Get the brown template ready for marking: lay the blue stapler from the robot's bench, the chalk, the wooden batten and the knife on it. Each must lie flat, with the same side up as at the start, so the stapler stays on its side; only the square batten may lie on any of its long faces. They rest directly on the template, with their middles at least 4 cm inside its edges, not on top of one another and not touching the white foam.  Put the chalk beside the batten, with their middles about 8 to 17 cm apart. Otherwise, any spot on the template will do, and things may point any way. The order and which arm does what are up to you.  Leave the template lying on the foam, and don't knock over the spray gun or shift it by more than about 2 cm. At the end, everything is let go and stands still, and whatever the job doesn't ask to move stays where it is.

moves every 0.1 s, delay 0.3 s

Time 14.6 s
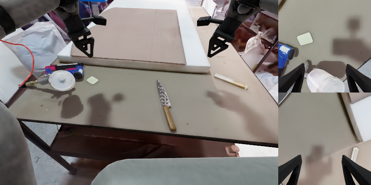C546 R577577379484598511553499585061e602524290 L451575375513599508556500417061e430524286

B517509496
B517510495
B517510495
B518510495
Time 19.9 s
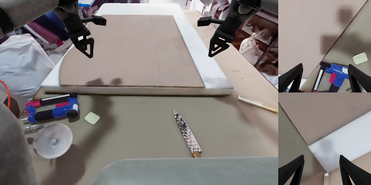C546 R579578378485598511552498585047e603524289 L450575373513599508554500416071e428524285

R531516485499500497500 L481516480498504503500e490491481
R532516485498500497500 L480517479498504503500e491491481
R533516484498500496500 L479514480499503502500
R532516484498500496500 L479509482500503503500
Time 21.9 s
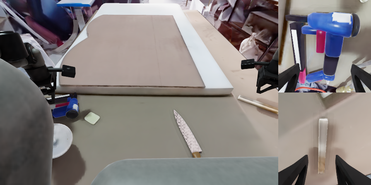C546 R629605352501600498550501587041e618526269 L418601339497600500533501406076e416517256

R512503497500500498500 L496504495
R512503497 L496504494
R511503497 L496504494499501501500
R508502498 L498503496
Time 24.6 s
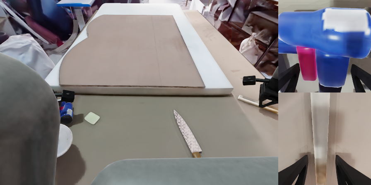C546 R638622347505600497553500585041e619532270 L413621330495600498528500404076e414522256

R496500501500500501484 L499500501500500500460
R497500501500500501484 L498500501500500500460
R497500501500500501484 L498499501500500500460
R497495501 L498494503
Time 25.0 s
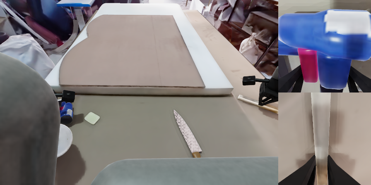C546 R638622347505600497553500585017e619532270 L413622330495600499528500404060e414522256

R498490500 L497489505
R498475500 L496475509
R497463500 L496462512
R501447501 L497443512503499501490
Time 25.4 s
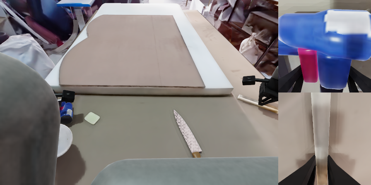C546 R638622347505600497553500585017e619532270 L413622330496600499527500404061e414522256

R503440500 L496429511505499502490
R502458501 L497446509505500502490
R502480501 L495471509505499502490
R500498497 L497489506503499501490
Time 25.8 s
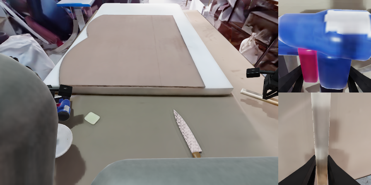C546 R636609348504600496552501586017e619527267 L414612330497600494527495404061e415519254

R499501495 L498490506
R499499497 L498489507503500501490
R499498497 L498489507503500501490
R500498498 L498489507503500501490
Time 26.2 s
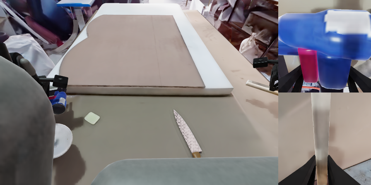C546 R637601349504600499552499585017e619523266 L413604330497600495527497404061e415515250

R501498499 L498491506
L499494503
L500498501
hold
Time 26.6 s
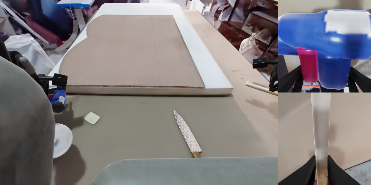C546 R637601348504600498552500585017e619523265 L413602331496600497527498404061e415514250

hold
R486499504500495499490 L505499507500502500490
R472499508500491499490 L508499513500504500490
R461500512500487501490 L511499518500506500490
R460498515501487501490 L510500518500506500490
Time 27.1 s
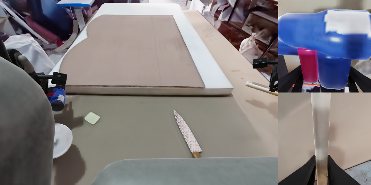C546 R637601348504600497552500586017e619523266 L413601332496600498527499404061e416514250

R461499514500487501490 L508501516499505500490
R459499514500486501490 L508503515499505500490
R458499514500486501490 L509503515499506500490
R458499513501486501490 L510503515499506500490
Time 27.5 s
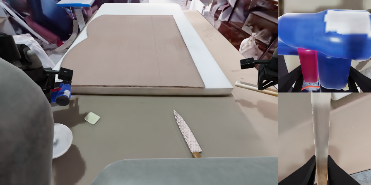C546 R625601351505600498540500592017e618523267 L417600339495600500521501402061e415517255

R458498514501486501490 L510502516499506500490
R459498513500486500490 L510502516499506500490
R458498514500486500490 L510502516499506500490
R457499513500486501490 L510502516499506500490
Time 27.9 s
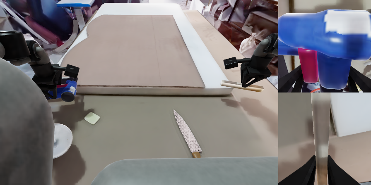C546 R611601356505600499523500597017e617525270 L420601345495600500514500401061e416520260

R457499513500486501490 L510502516499506500490
R458498513500486501490 L510502516499505500490
R458498513501486501490 L511503516499505500490
R458498513501486501490 L511503516499506500490
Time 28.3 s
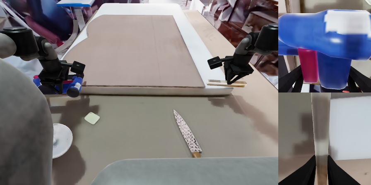C546 R596601360506600499507500600017e615528276 L424601352495600500506501400061e417523265

R459499512500486501490 L511502515499506500490
R458499512500486501490 L511502515499506500490
R460498513500487501490e483499519 L511501516500506500490
R460498512500487500490e482497519 L511502517500506500490
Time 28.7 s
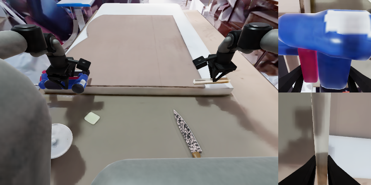C546 R582601364506600500489500599017e611531281 L427601358495600500499500400061e418527270

R459496514501487501490 L512502516499506500490
R458495515502486501490 L511502516499506500490
R460497513501487501490 L513502516499506499490
R460497513500487501490 L512502516499506500490
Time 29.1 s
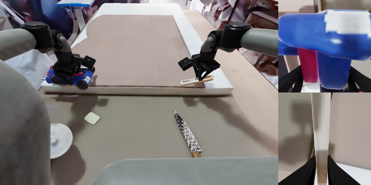C546 R567602368506600500473502596017e605532288 L431601365495600501492501400061e420530276

R459497513500487501490e475498519 L512502515499506500490
R459497513500487500490e473495519 L513501515499506500490
R458495513501487501490 L513501516500506500490e514501516
R456496513501486502490 L512501517500506500490e516500517
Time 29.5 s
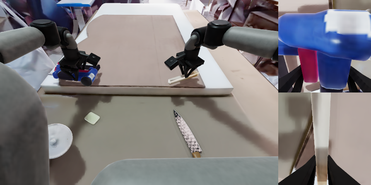C546 R553602373505600501457501590017e598535295 L434601371495600501484500401061e424533281

R458497513501487501490 L514499518500506500490
R459499511500487501490 L515496519501506500490
R458499510500486501490e466496515 L516497518500507499490
R459498510500487501490e464494513 L514500516499507500490
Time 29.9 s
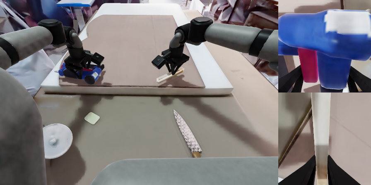C546 R539602377505600503442501582017e588535301 L437603377495600500478499403061e428535287

R472496507501492501490 L509501510500504500490
R471496506501492502490 L508503506e512495508
R474498508501492501490 L506504505e512494508
R475501508501493501490 L506503506500502500490
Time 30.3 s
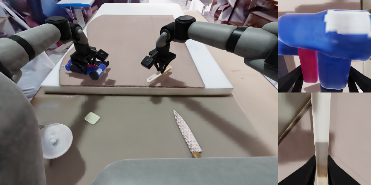C546 R526603381505600502430502572017e577536306 L441603384495600502471500404060e434537293

R478501502500494502490e480494504 L509499506500503500490
R485506500500496501490e484494502 L508500505
R490506502 L505501502
R490505503 L503502500
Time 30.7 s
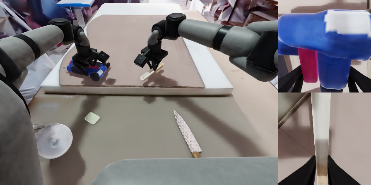C546 R518602384505600504424501565017e569536309 L442605385495600501470499405060e437537295

R488505502500498502490 L502503500
R490504501500498502490 L502504500e505495502
R493505500 L502507500e505496503
R495507500e494497500 L502506500
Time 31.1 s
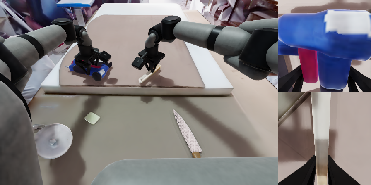C546 R516605384505600504423502564017e565536309 L443605386495600501469500405060e438537296

R495506500e493496500 L505503501
R495503499 L505504500
R494501500 L504504500
R494501499500498502516 L503504499500501500516
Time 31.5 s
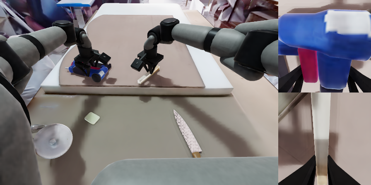C546 R516608384505600504423502564017e563536309 L442608386495600501470499405061e439537297

R494500499500498502516 L503504499500501500516
R494499500500499502514 L504504498499501500515
R495499500 L502507495
R495500500 L502511493497501500500
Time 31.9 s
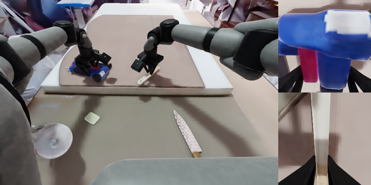C546 R516608384505600504423502563023e563536309 L443607387495600502469501405066e439537297

R495499499 L501509495
R497499499 L501507496
L501505497
L501502498
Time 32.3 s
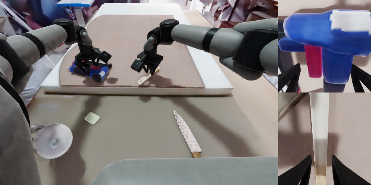C546 R515608384504600504422501563031e562536309 L443606388495600504469502405074e440536297

hold
hold
hold
hold
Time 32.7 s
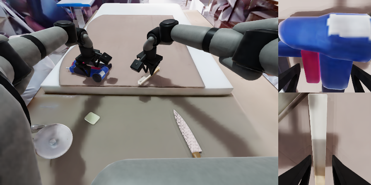C546 R514608384504600504422500563031e562536309 L444608387495600503468501405074e440537297

R499493500 L500485500
R500486500 L499470500
R500482500 L500457502
R503485501 L500464504
R507487491501498498517 L500466504502500500487
R511487480500496498517 L500464501501500500487
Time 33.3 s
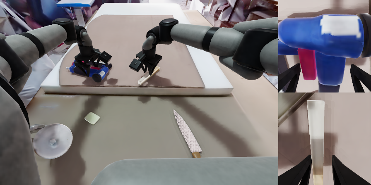C546 R513607384502600503422499562031e563535309 L444604385495600500468498405074e439535296

R512488485500497498511 L500468502501500500492e504479498
R516493487501498499500e517483492 L500461504e506476498
R515498480501496499500e520483490 L500460503
R511498481501496499500 L502464502
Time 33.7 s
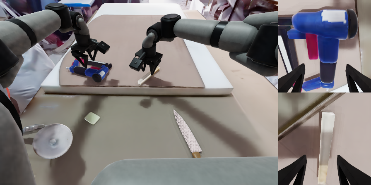C546 R513602379502600503418500558046e568532308 L443592386495600500468498405061e439529295

R512496481501496500500 L503466495501501498500
R515498475501494500500 L503468486500502497500
R517501468500492499500 L500482480500502497500e488478480
R518500470501493499500 L498496477501502498500e487481479
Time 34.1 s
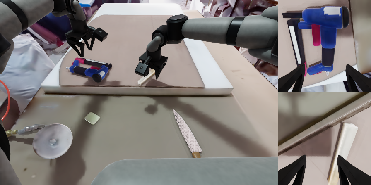C546 R517602371502600503415500552047e576527304 L444580386495600501468499405061e440522294

R516499470501492499500 L500506478501502497500
R515499469501492499500 L502508478500502497500
R516499470501492499500 L500509479501501497500
R517499471501492499500 L501511478500501497500
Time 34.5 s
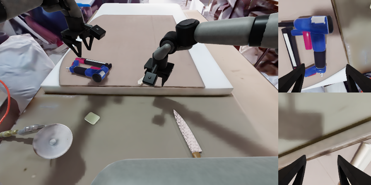C546 R522603358502600504410500543047e585522299 L445578377499600499463498407061e435517288

R517500471501492500500 L501510478500501497500
R516500470501492500500 L501510479500502496500
R516500470501491499500 L502511478500502496500
R515499471502491499500 L501512478500502497500
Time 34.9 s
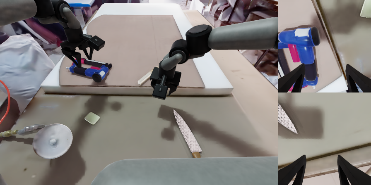C546 R527604345501600503405500532047e592518293 L446583368503600497460499408061e430516281

R515500470502492499500 L502514477499502497500
R515500470501492499500e517494479 L503513478500502496500
R515500470501492499500e516495478 L503513477500502496500
R515501470501492500500 L503515476499502497500
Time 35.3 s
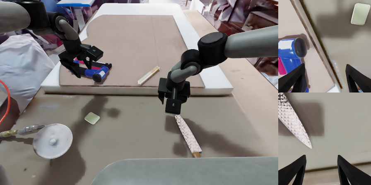C546 R532606331500600504402500519047e598514285 L447589359507600496458499409061e426515275

R515503467500492500500 L503514477499502497500
R515500470501492499500 L503514477499503496500
R514499471502491499500 L502514477499502496500
R514500470502491500500 L502515477499502497500
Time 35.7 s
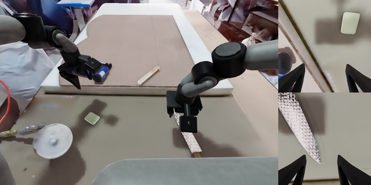C546 R537607318500600504400500507047e604512277 L448595349511599494455499411061e423514269

R514501470501492500500 L503515477499502497500
R514500470501492499500 L503514477499503497500
R509499483501495499500 L501508486
R508498486501496500500 L501507488500501498500
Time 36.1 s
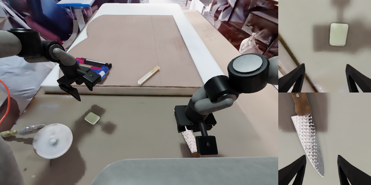C546 R542608305499600504400499495047e608510268 L450602340515598491452499412061e422515265

R509499486502495500500 L503506489501501498500
R509500481501495500500 L502509485500502498500
R505499490501497500500e497491490 L501505491
R505498494502498499500e496490492 L501503494
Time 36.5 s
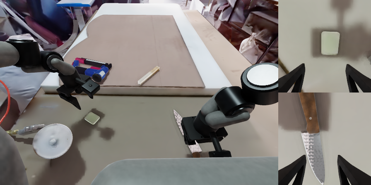C546 R546609296499600504401500486047e610508261 L450606334518598489449500414061e420515262

R505498496502497499500 L502502495500501499500
R505499495502497499500 L502504493
R504499492 L501503495
R503499493501498500500 L501503495500500499500
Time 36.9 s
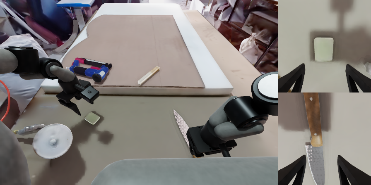C546 R548609290499600504402499482047e610506256 L451609329519598488448500415061e420515261

R503499495 L501502496
R504499495501498499500 L501502496
R503498495501498499500 L501502495501501499500
R502498498 L501500497
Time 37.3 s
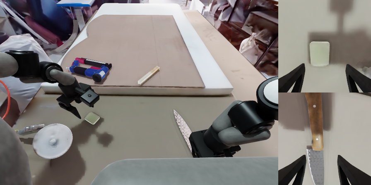C546 R549610287499600504402499479047e610505253 L451611327519597487447499415061e420515260

R502499500
R501499501
R501499501 L502499501
R501498501 L501499501
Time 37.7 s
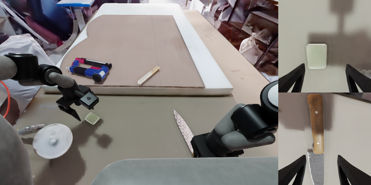C546 R550610285499600504403500477047e610505252 L451612326520597487447500415061e419515260

R501498501
hold
hold
hold
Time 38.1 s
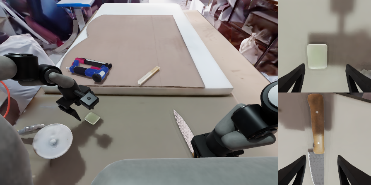C546 R550610286499600505403500477047e610505251 L451612326520597488447500415061e419515260

R501502501 L501501502
R501505501 L502504503
R501507502 L502506503
R501508502 L502506505
R502508503 L500506505500499500500
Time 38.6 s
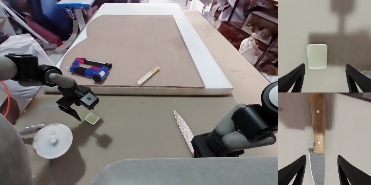C546 R550610286499600505403501477047e610505251 L451612326520597488447500415061e419516260

R502508502500502500500 L500506506
R502508503 L501506506
R502508502 L501505507
R502505502 L500503505
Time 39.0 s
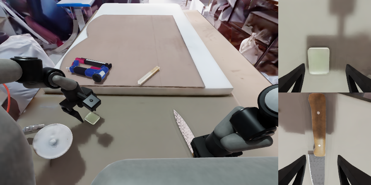C546 R550612286499600505403501477047e611506253 L453615326521597487446500416061e419517262

R501505501 L499503504500498501500
R501507502 L498505504
R501509502 L500507504
R501508502 L500507504
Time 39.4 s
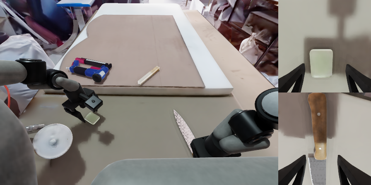C546 R551615286499600505403501477047e611507255 L453617327521597487446500416061e420519264

R501508502 L500507504
R501508501 L499507504
R501509501 L499507504
R500508501 L499506505
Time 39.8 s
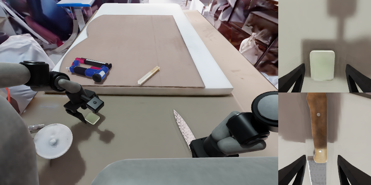C546 R551617286499600505403501477047e611508257 L454620328521597487447500415061e420520265

R501507501 L499504505
R501506502e503507504 L499504504
R501506502e504507503 L499503503
R501505501 L499504503
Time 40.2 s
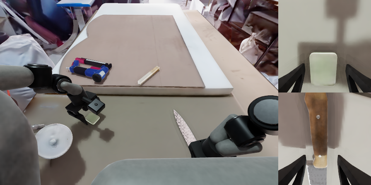C546 R551620286499600505403501478047e611510259 L454623328521597487447500415061e420521266

R503505501 L498504503
R503505502 L498504503
R503506503 L498504503
R500500500500500500500 L500500500500500500500
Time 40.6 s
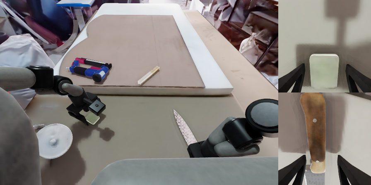C546 R550622286498600504403499477047e611512261 L454624328521597487447500415061e420522267

R500500500
hold
hold
R500502501
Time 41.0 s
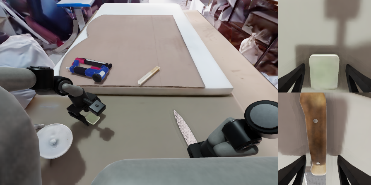C546 R551623286498600505403499477047e611512261 L454625328521597487447500415061e420523267

R500503501 L499499501
R501502500500500500460 L500499501500500500460
R501502501500501500460 L500499501500500500460
R501501501500501500465 L500499500500500500460
R501501501500501500477 L499499500500500500462
R501501501500501500477 L499499500500500500462
R501501501500501500477 L499499500500500500462
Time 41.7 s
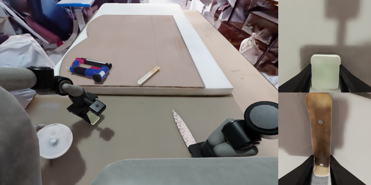C546 R551623286498600505403500477024e611512262 L454625329521597487447500415039e420523267

R501496501 L499494500
R501491501 L499489500
R500477501 L500476500
R499464500 L501463500
R499451503 L502449502
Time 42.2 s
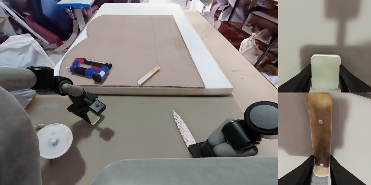C546 R551623286498600505403500477024e611512260 L454624329521597487447500415039e420522267

R502445504 L501441502
R502463503 L501458504
R502486503 L501481503
R502499499 L502498498
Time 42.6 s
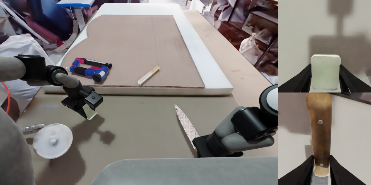C546 R550609285497600503403498477024e612507251 L454611328521597486448499415039e420517262

L502499497
L502498498
L503498498
L502499499
